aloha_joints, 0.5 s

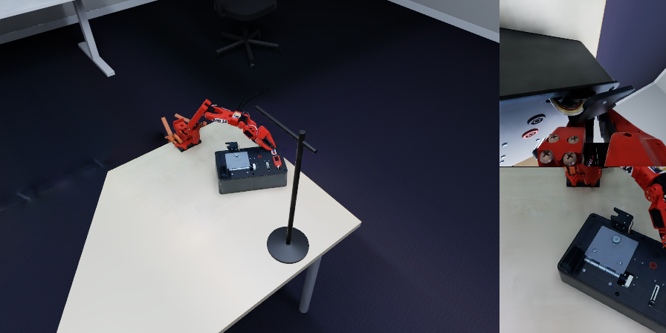R joints -33 33 -27 36 -130, 305 193 85, 61 42 -67, -5 87 50, 0. Camera 1100 -510 1074, -56 42 -71, 61 80 0
[-0.583, 0.583, -0.474, 0.632, -2.272, 0.00]

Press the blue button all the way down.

[-0.583, 0.627, -0.528, 0.671, -2.272, 0.00]
